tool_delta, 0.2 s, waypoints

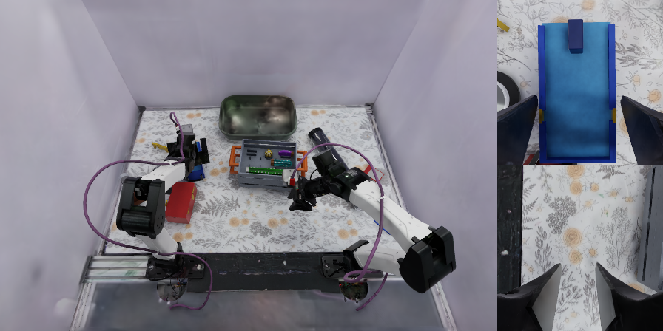R 129 822 375, -78 63 -1, 0 1 100, 40. L -246 902 613, -14 65 74, 98 0 19, 94. Camera 975, -1 84 54, 100 1 0

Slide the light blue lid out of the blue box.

R500500500500500500501 L483498508500500500500
